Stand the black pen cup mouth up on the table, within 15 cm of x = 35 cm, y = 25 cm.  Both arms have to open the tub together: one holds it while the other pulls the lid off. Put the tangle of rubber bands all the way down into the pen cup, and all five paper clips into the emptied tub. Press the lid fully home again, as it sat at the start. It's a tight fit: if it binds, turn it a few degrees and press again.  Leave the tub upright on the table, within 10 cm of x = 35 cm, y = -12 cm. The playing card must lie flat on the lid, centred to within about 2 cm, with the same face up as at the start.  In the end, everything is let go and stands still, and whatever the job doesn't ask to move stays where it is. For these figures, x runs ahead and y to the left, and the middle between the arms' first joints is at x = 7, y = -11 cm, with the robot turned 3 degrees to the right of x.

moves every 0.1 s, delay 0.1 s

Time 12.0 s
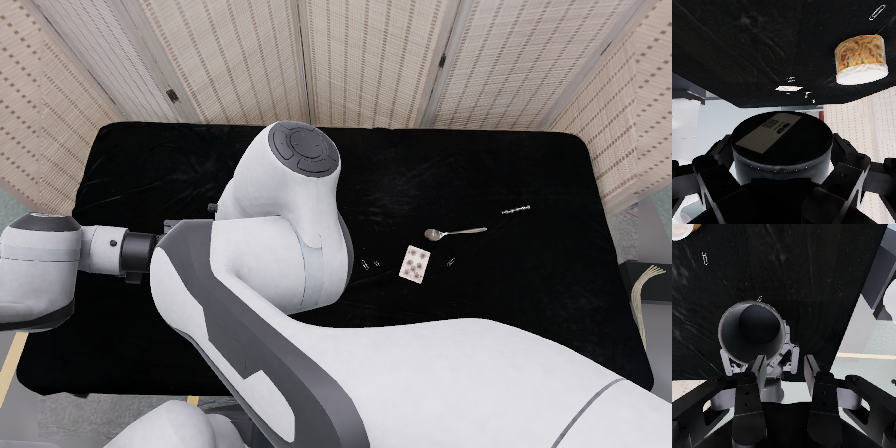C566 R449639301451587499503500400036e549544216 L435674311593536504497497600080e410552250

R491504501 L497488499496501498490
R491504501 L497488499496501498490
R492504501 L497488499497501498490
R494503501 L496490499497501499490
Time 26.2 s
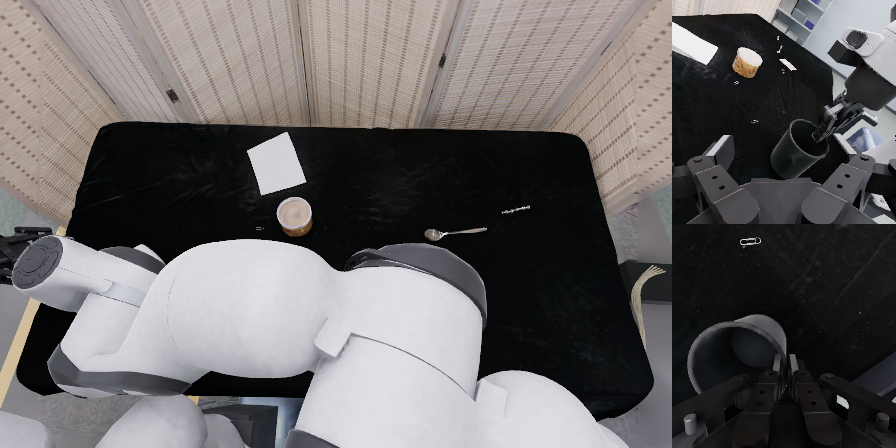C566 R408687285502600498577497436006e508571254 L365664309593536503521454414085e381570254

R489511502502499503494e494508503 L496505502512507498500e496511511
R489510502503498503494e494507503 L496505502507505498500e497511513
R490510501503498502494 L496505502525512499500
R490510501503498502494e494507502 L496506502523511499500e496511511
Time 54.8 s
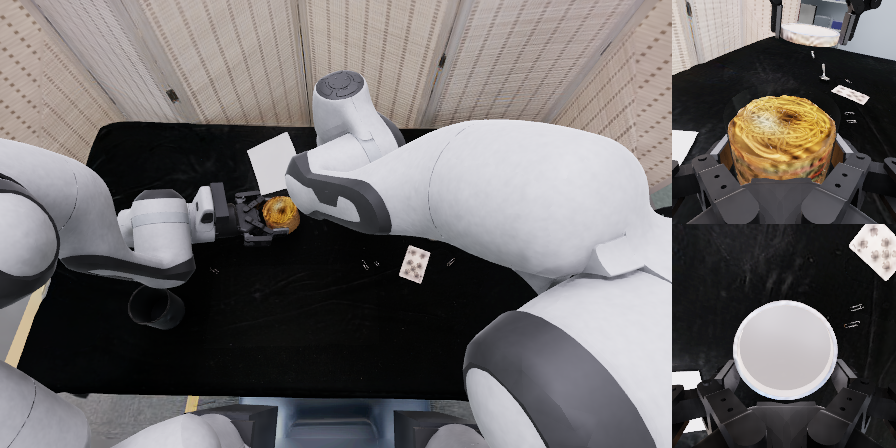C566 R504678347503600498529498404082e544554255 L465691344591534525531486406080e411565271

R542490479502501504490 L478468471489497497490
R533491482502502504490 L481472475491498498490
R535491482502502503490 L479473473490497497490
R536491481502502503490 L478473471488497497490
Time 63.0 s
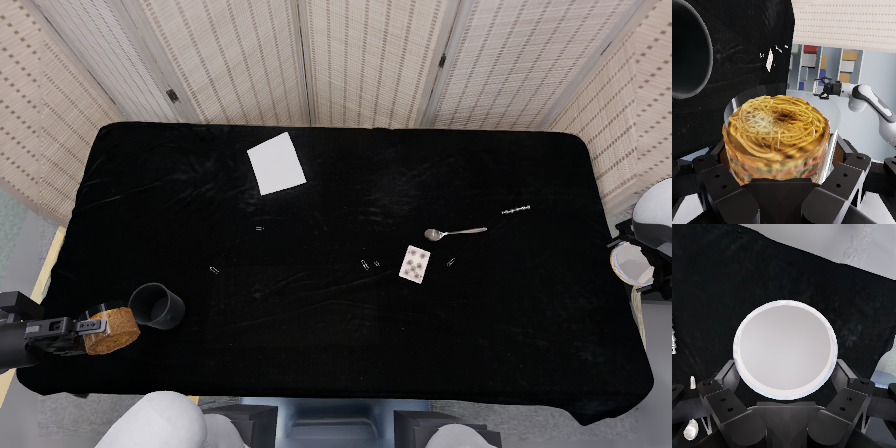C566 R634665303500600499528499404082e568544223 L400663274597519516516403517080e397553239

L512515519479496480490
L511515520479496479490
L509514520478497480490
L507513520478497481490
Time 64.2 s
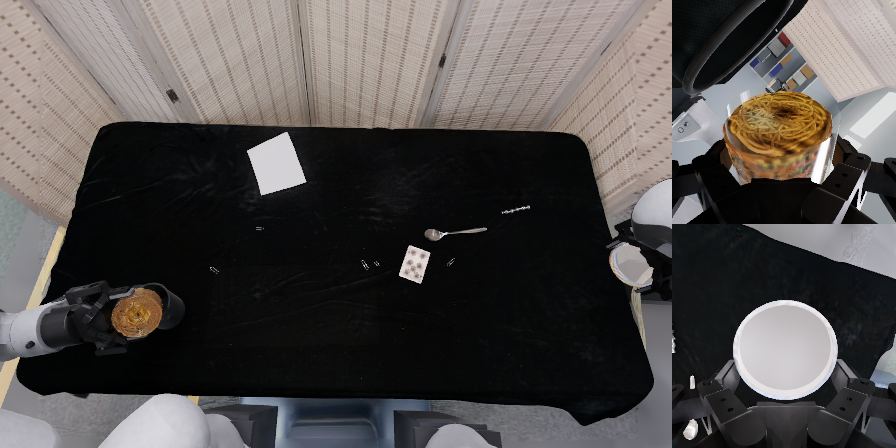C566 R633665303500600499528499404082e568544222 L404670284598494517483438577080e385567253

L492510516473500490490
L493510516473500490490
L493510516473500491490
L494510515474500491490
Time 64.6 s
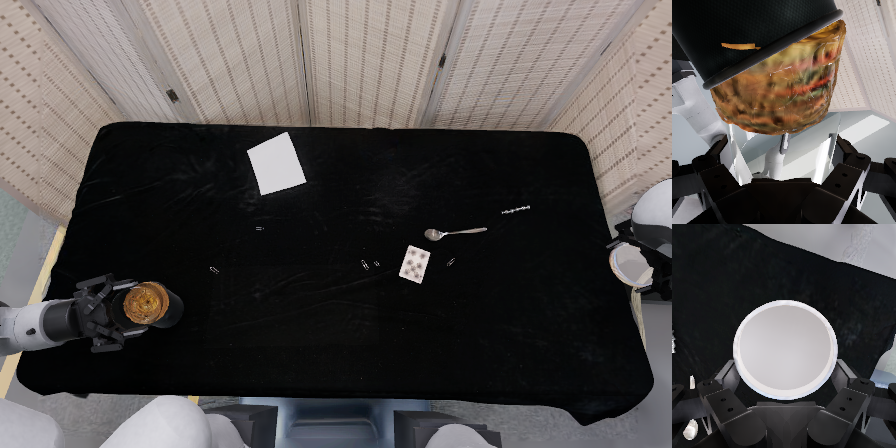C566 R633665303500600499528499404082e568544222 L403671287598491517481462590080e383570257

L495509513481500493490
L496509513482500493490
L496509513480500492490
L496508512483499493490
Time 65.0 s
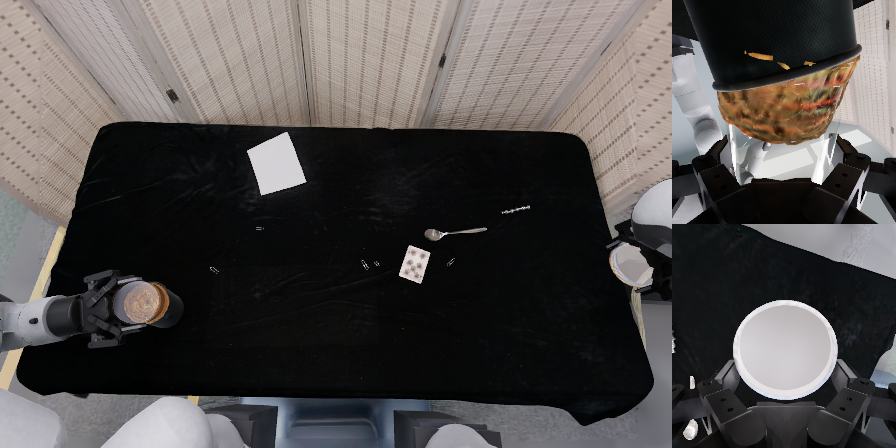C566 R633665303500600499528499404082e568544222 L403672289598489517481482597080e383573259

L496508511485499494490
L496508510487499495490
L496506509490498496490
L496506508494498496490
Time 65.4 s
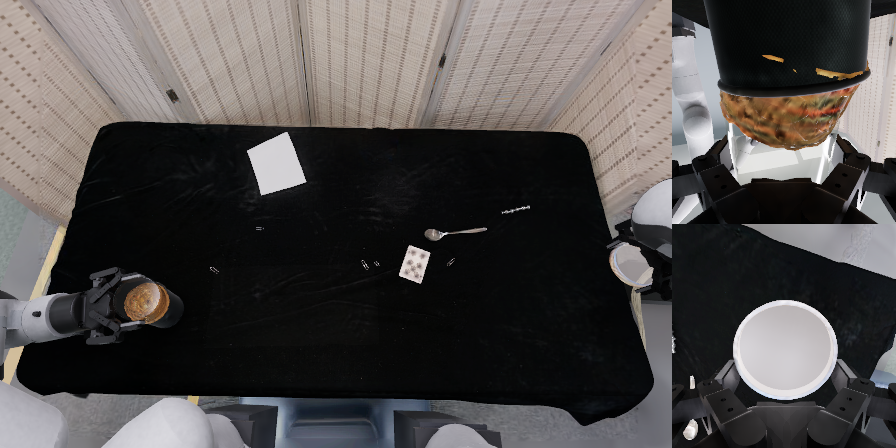C566 R633665303500600499528499404082e568544222 L403673291598488517482495598080e383574261

L497505507496498497490
L497505507498497497490
L497506507498497498490
L497506507498497498490
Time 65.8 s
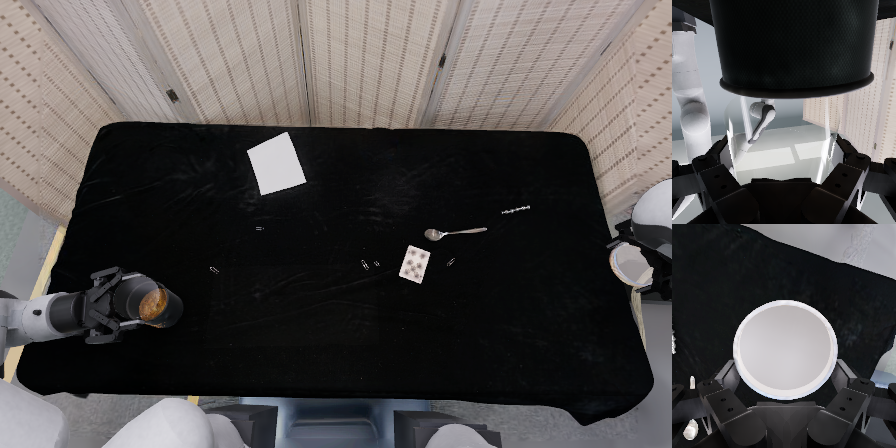C566 R633665303500600499528499404082e568544222 L402673291598487518482496598080e382575262

L498505505498498498490
L498504503
L499502502
hold
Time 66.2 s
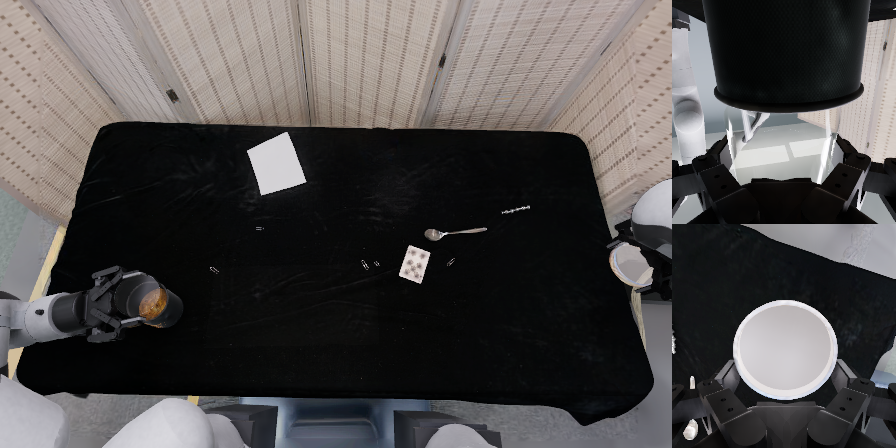C566 R633665303500600499528499404082e568544222 L402674292597486519480498598080e382576263

hold
L500498500
L500498500
hold
L501498500
L501498500
L501498500
L501498500
L501498500
L501498500
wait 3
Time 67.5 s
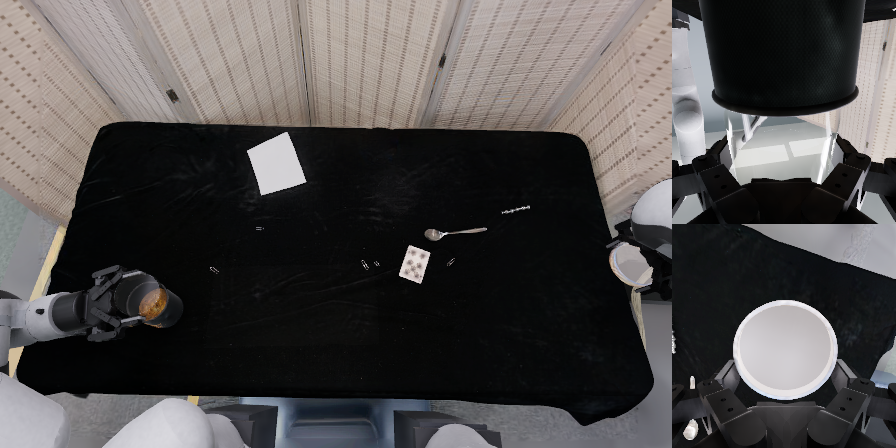C566 R633665303500600499528499404082e568544222 L401674293597486519480498598080e382577263

hold
hold
L502500499
L502500499
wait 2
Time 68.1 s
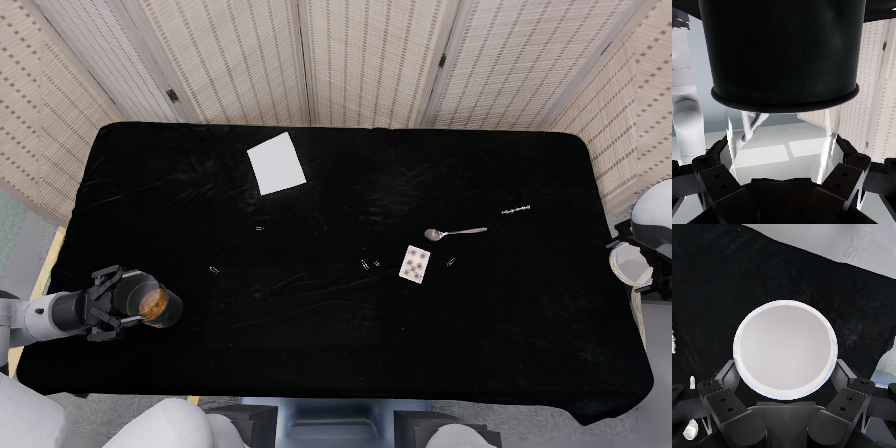C566 R633665303500600499528499404082e568544222 L402674293597486519480499598080e382577263

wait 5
L500497500503500501490
L500492500506499502490
L500482500513498503490
L500473499519497504490
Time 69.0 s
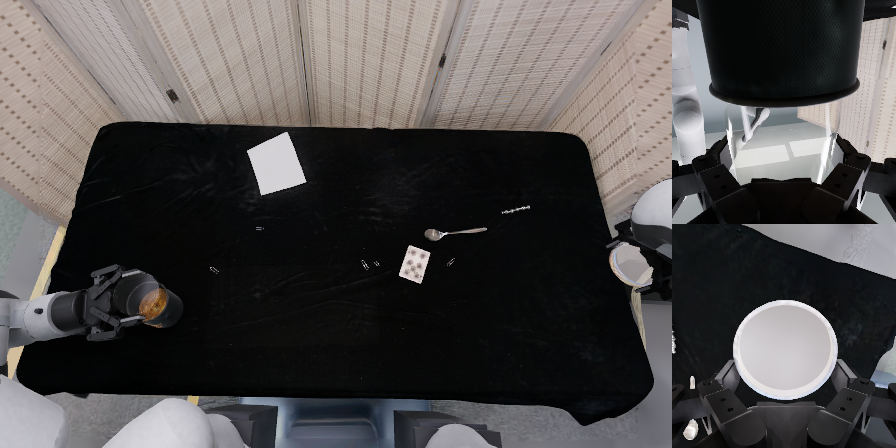C566 R633665303500600499528499404082e568544222 L402672293597486519480495598080e383575262

L500471498519497503490
L500473498516498503490
L500481497534495506490
L500489496553493509490
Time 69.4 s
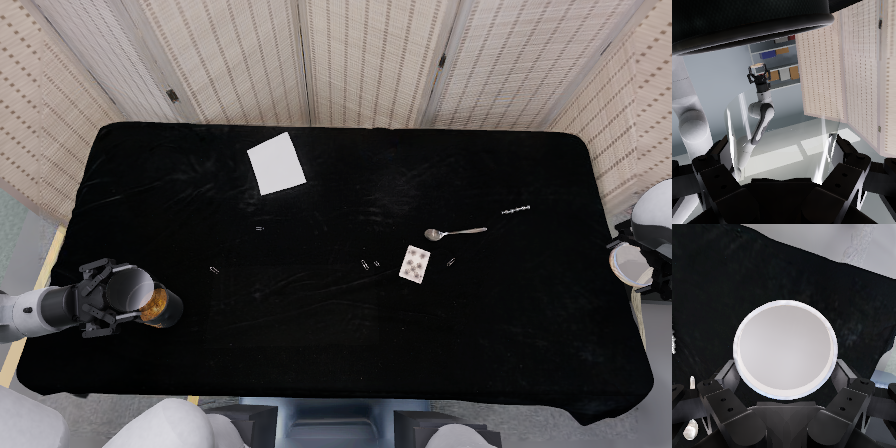C566 R633665303500600499528499404082e568544222 L402665294597487519478475594080e385570259

L500495495568491512490
L499500495574490513490
L499502494577490515490
L498502493578491516490
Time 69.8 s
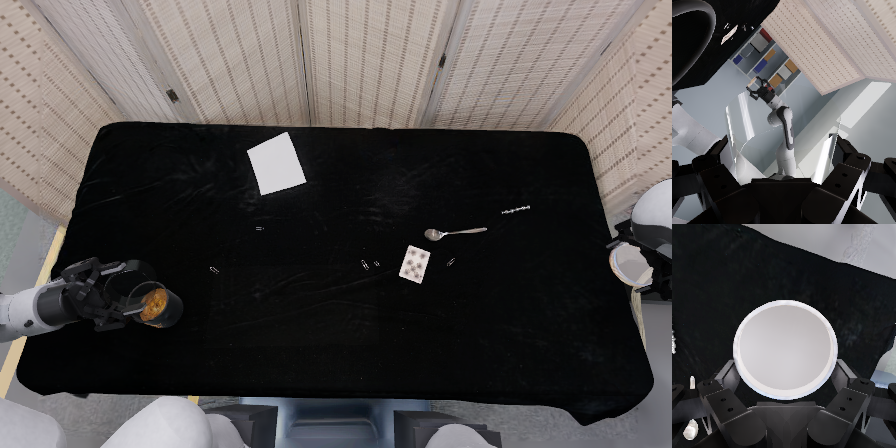C566 R633665303500600499528499404082e568544222 L402664294597486521477418552080e384569256

L498501493578491516490
L498500494579491517490
L507500494559495513490
L516500494540498510490
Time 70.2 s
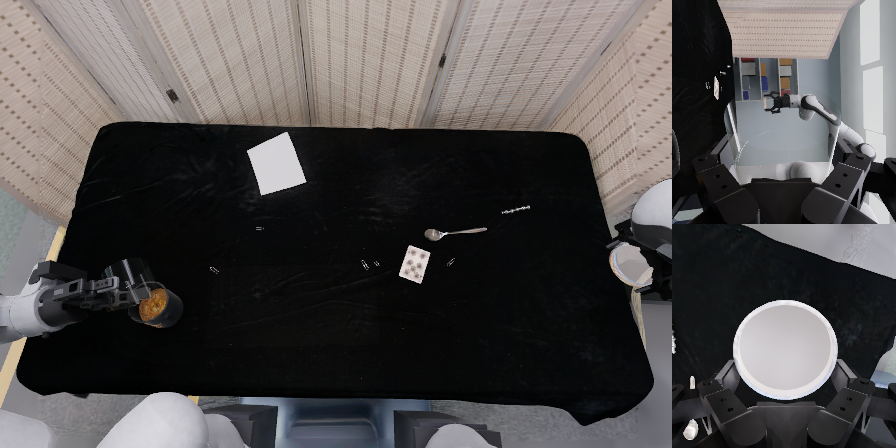C566 R633665303500600499528499404082e568544222 L402664294597486520490403480080e383568253

L531500493527502509490
L542499493523504510490
L541499492519504510490
L544498492518505510490
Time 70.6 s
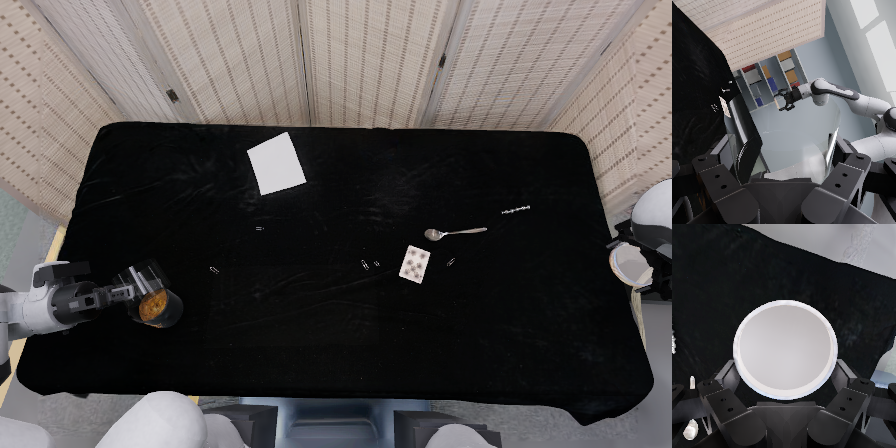C566 R633665303500600499528499404082e568544222 L412665294598489517497410457080e386565251

L546498493519505511490
L541499495517504510490
L543499496518503510490
L545500498519503510490
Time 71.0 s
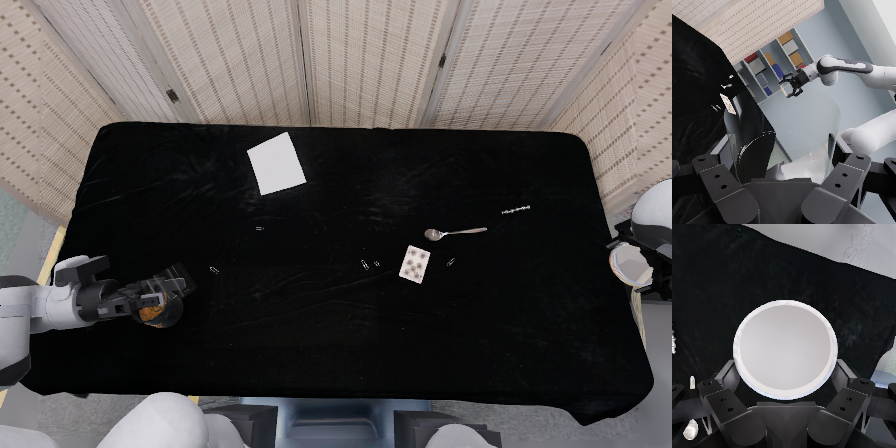C566 R633665303500600499528499404082e568544222 L424665292599496511503417444080e393559250

L541500498518502509490
L543502499518503509490
L545505499518503509490
L542506499517503508490
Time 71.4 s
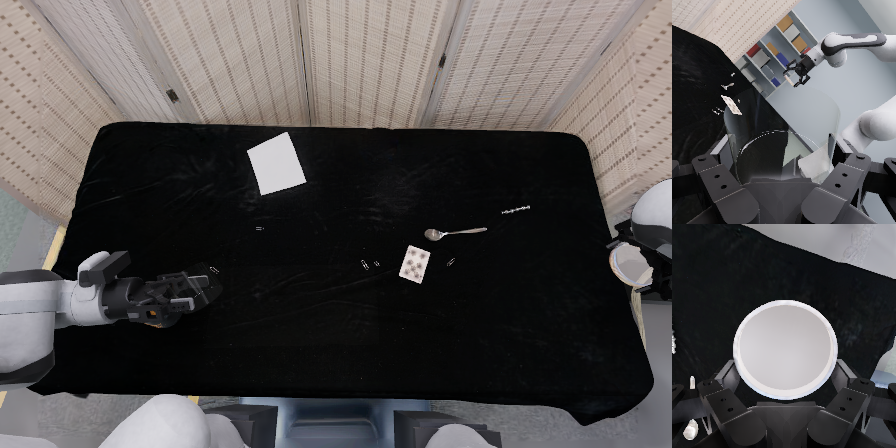C566 R633665303500600499528499404082e568544222 L437665292600503509508428431080e401555249

L543508499517503508490
L544510499518503508490
L543512499517502508490
L544514499517503508490
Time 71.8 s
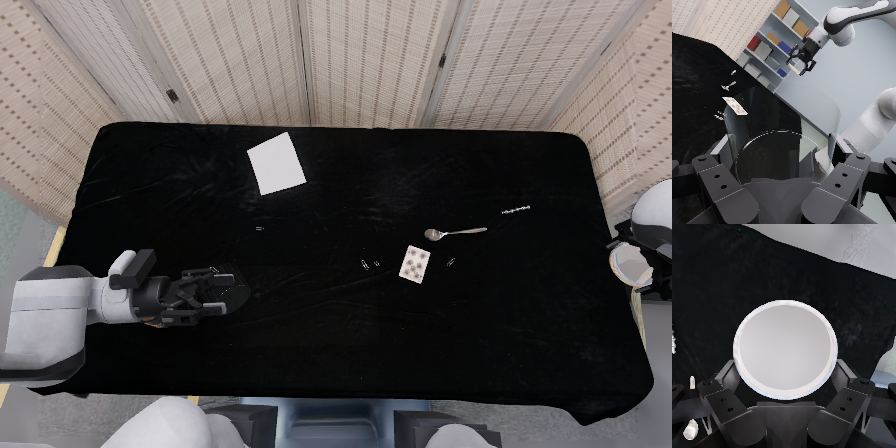C566 R633665303500600499528499404082e568544222 L450669292599509507511440421080e408552248

L545516499517503508490
L545517499517503508490
L546518499517504508490
L546518499517504508490
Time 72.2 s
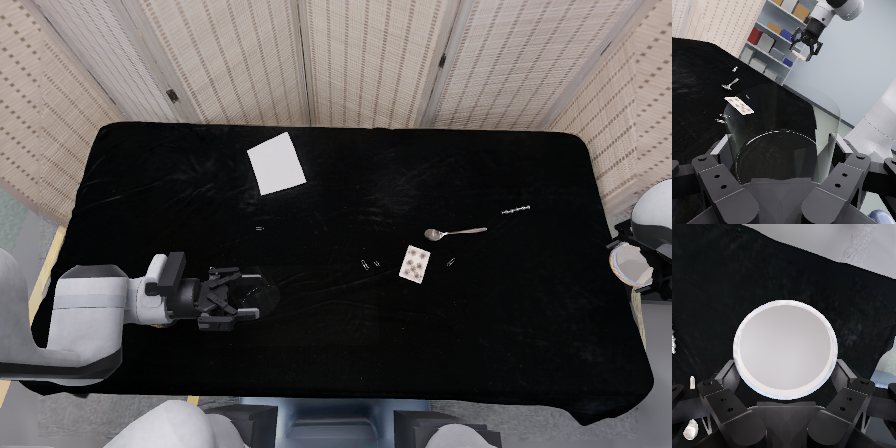C566 R633665303500600499528499404082e568544222 L463674292599515507514452413080e413551250

L545518500517504508490
L532512500513503506490
L532512500513503506490
L534513502515503506490
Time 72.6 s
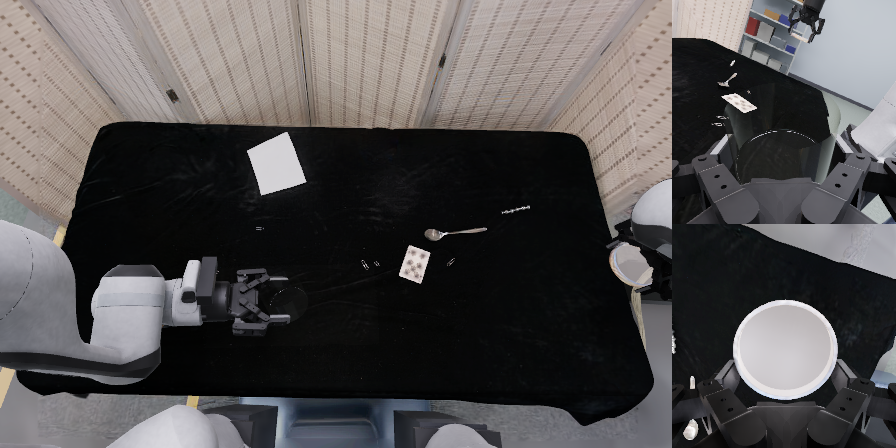C566 R633665303500600499528499404082e568544222 L475679291597521507514464408080e418551252

L540516503517503507490
L532512501513504505490
L535513500513504505490
L537515502514504504490
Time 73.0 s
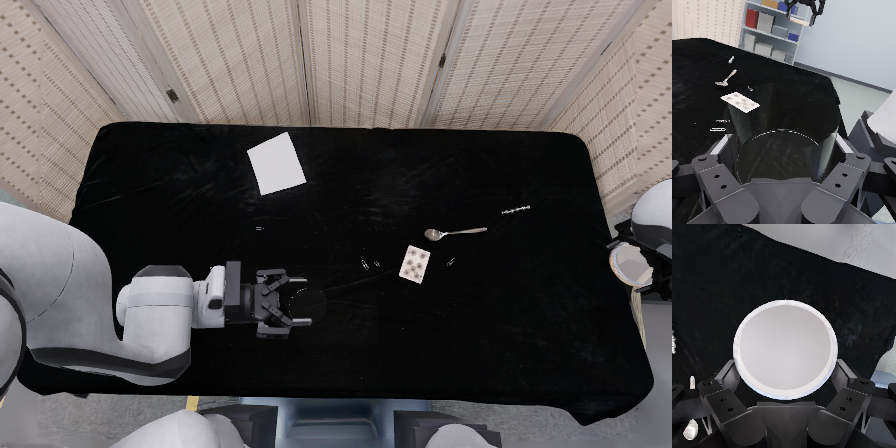C566 R633665303500600499528499404082e568544222 L485683291596528508514476404080e423551253

L542519503515504505490e504511523
L535515501512504503490
L537519502511504502490
L538523505512503502490
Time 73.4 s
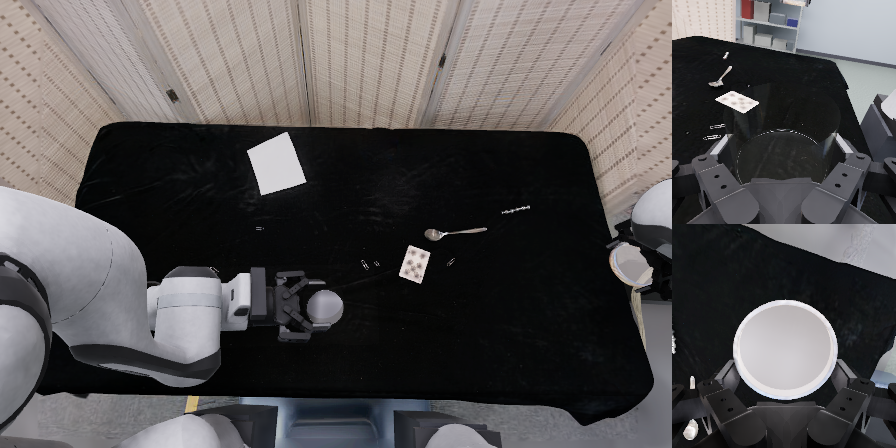C566 R633665303500600499528499404082e568544222 L494687289594533508513488402080e426552256

L534522508511502501490
L533528508509503500490
L529533509508503499490
L522540510506502498490
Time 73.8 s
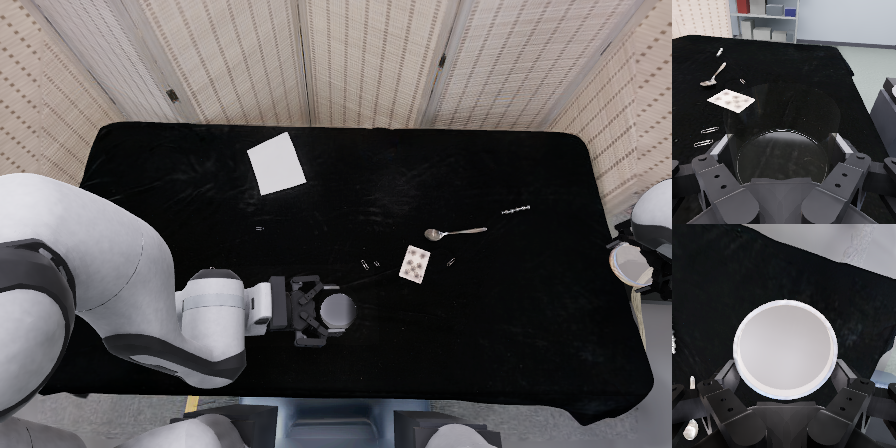C566 R633665303500600499528499404082e568544222 L501694289592537509511497401080e426556263

L517544511504501497490
L512543511502500497490
L509540512502499497490
L508531511502499497490
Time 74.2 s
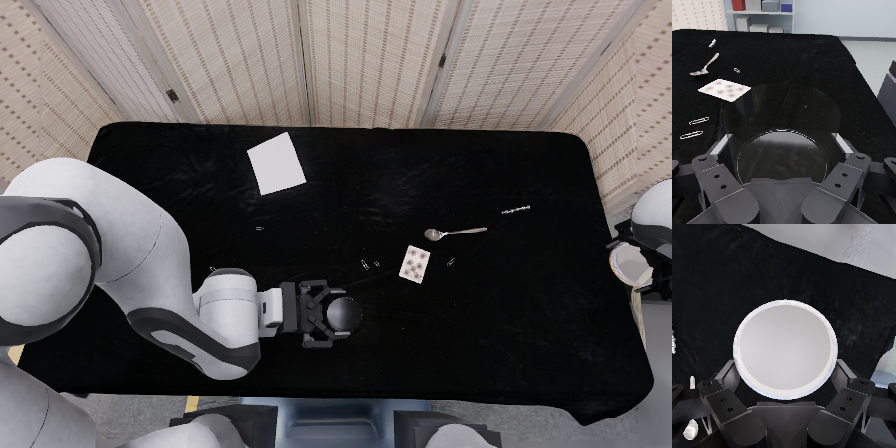C566 R633665303500600499528499404082e568544222 L503703289592537509510498401080e423564274

L508523510503500497490
L508515510503500498490
L508510510503501498490
L508507509503501498514
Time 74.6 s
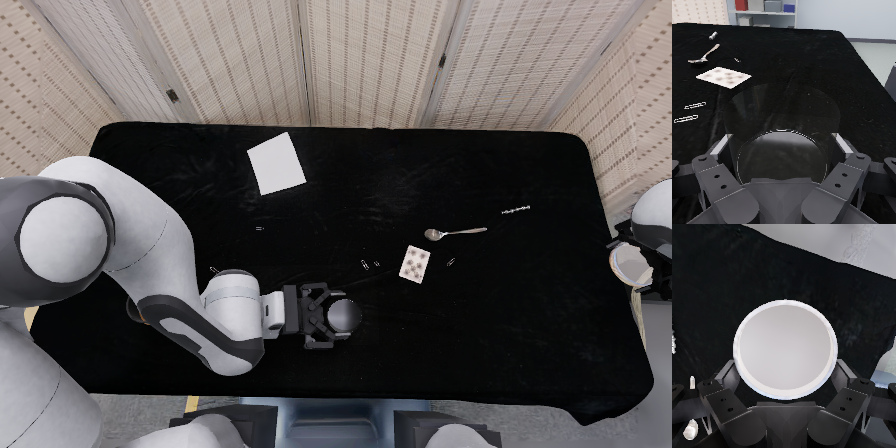C566 R633665303500600499528499404082e568544222 L503708289593536510511497401080e421570279

L507506509504501498505
L507506509503501498505
L506506509503500498500
L506506507503500498500
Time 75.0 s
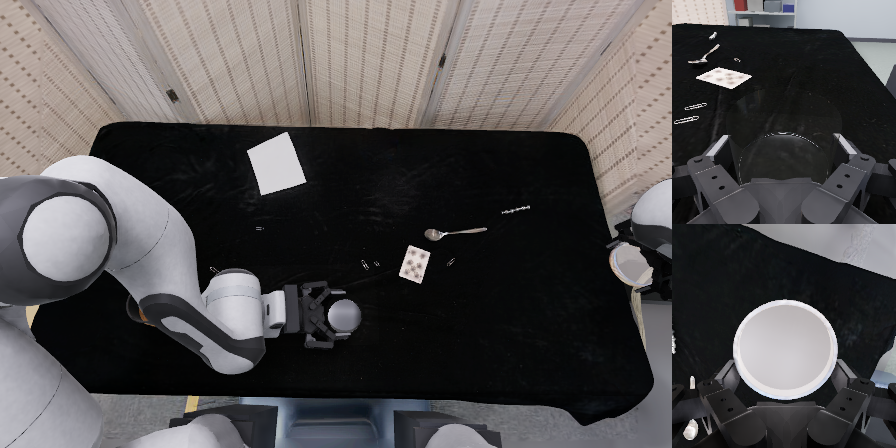C566 R633665303500600499528499404082e568544222 L504708290593536510511499401085e421571280

L505505505
L503504502
hold
hold
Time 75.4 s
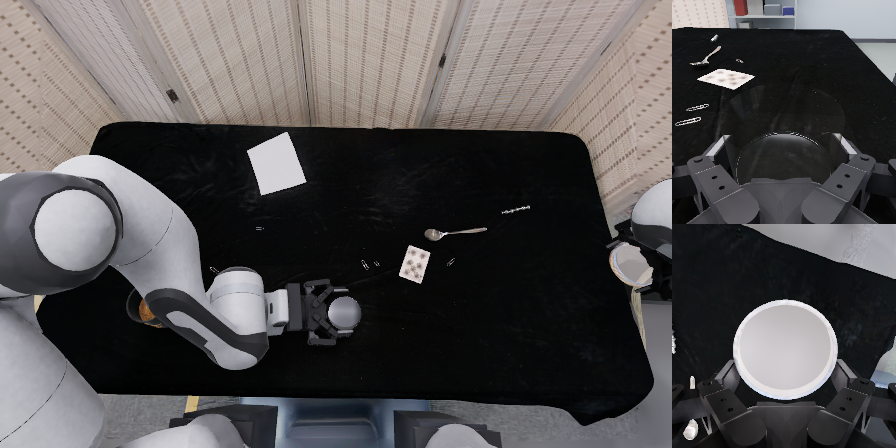C566 R633665303500600499528499404082e568544222 L505710291593534510511500401085e420573283

L499497500
L499495500
L499495500
L499495500
L494493500
L490490499
L481484498
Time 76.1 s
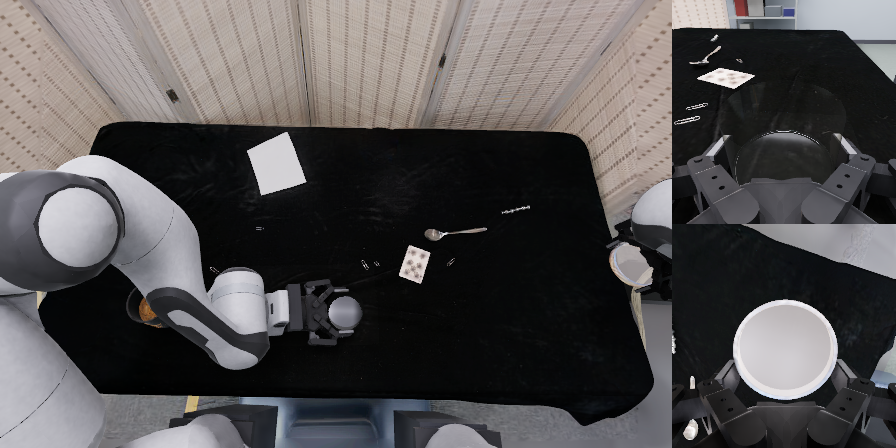C566 R633665303500600499528499404082e568544222 L505710292593534510511501401085e419573282

L473477496
L470465493
L470455492
L475443492498500501460
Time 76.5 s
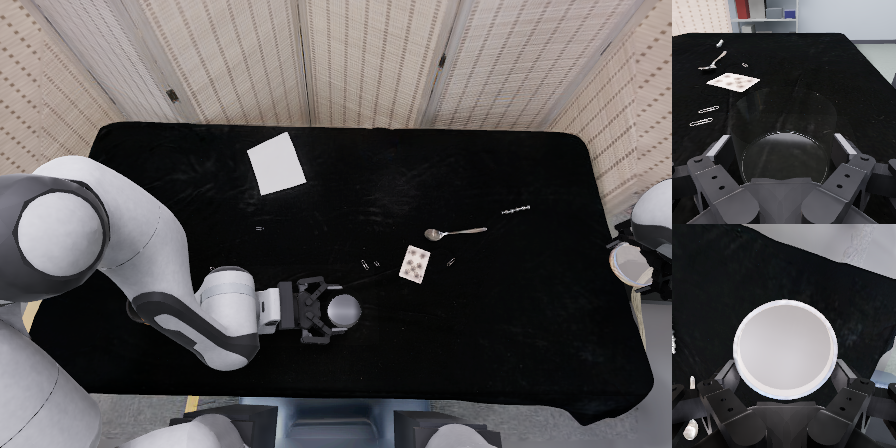C566 R633665303500600499528499404082e568544222 L500705293594533512512502401085e420567276

L480434490498501502460
L486434488498502503460
L489437487498503504463
L490458485498503504463
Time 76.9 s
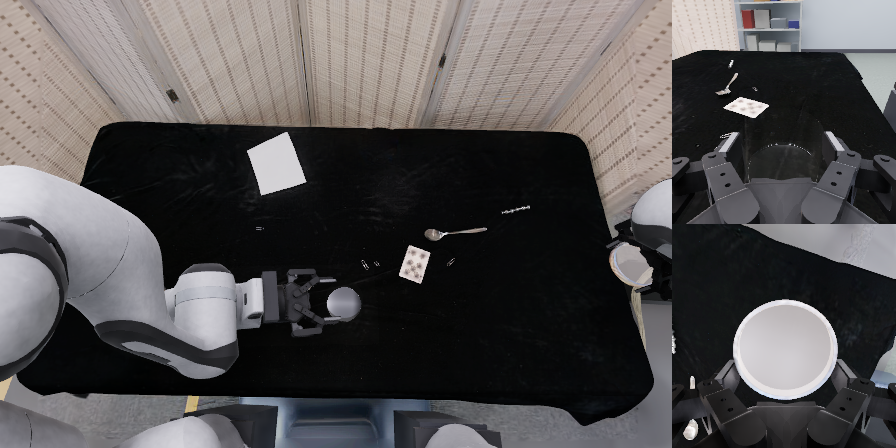C566 R633665303500600499528499404082e568544222 L497687294594531512513501401070e425554259

L490476486498502504463
L491492486498501504490
L494499488497501502490
L496502490496501501490
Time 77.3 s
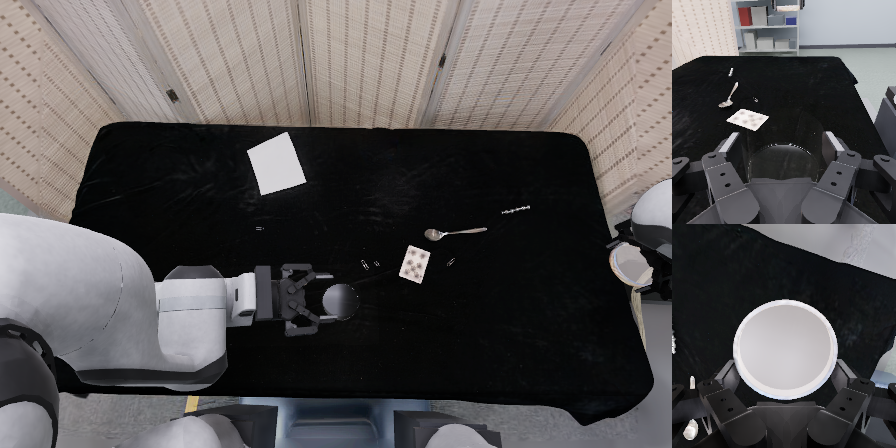C566 R633665303500600499528499404082e568544222 L495680292593534512512503401070e433547245

L498502492496501500490
L498501494497501500490
L498500496
L499500498
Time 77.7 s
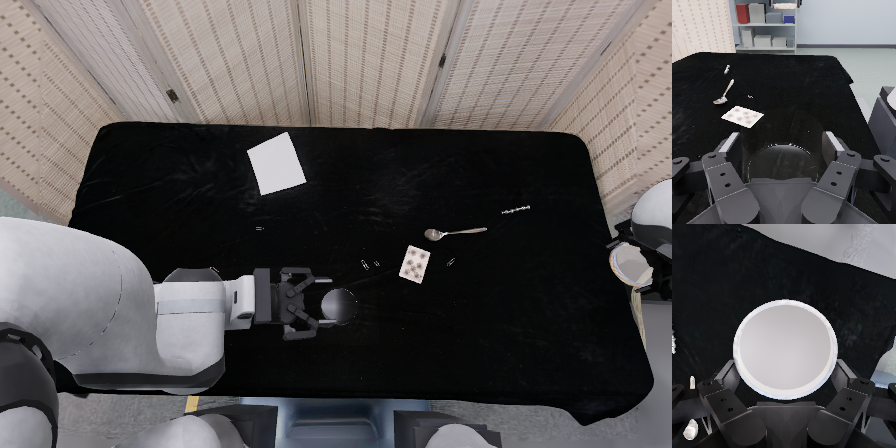C566 R633665303500600499528499404082e568544222 L495681290593534510511500401070e433547244

hold
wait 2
Le501500498
L499501499499502501490e501500499
L498503498497504503490e500500500
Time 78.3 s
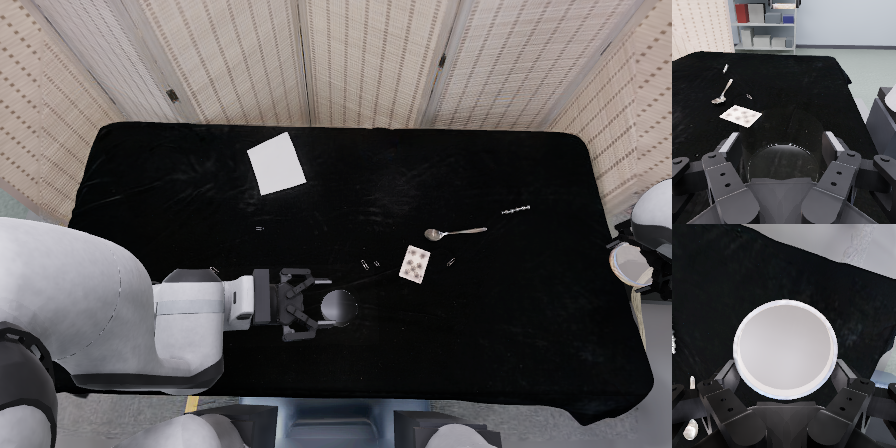C566 R633665303500600499528499404082e568544222 L495681290593534509510500401070e433547244

L496505497495506505490e500500501
L493508499493508507490e500501502
L490511502492510510490e499501504
L486514505492511513490e499502506
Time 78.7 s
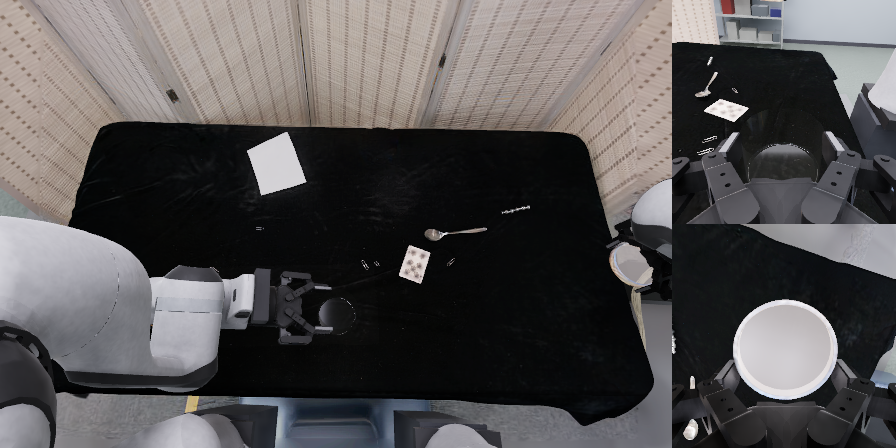C566 R633665303500600499528499404082e568544222 L493683286592539499502492400070e433547244

L483516508491511515490e499502508
L480518510491512517490e498503510
L476520514492512520490e498504512
L472522519493512522490e497505515
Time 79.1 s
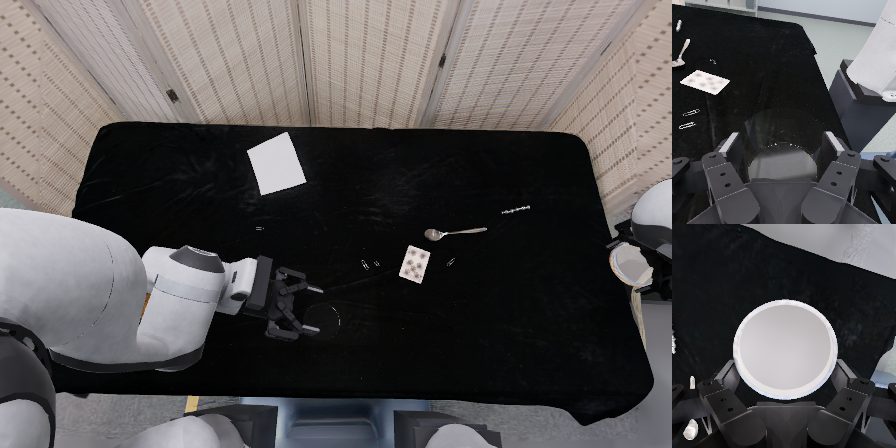C566 R633665303500600499528499404082e568544222 L485687286583553482491481402070e433547244

L468523526495510524490e497506517
L465523533496509525490e496507520
L463522540498508526490e496508522
L463521547501506526490e496509524
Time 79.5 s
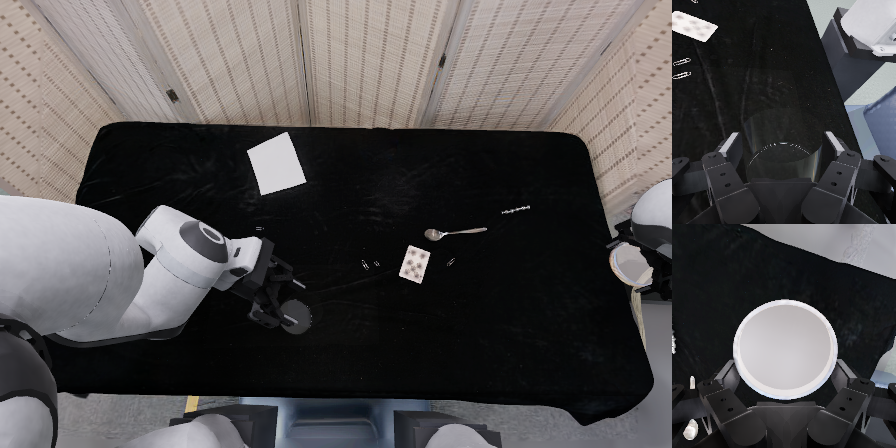C566 R633665303500600499528499404082e568544222 L473691292563572470486473405070e433547245

L463519554504505526490e496509525
L464516559506504525490e497509525
L466512564508503525490e498510525
L467511570511501524490e498510526
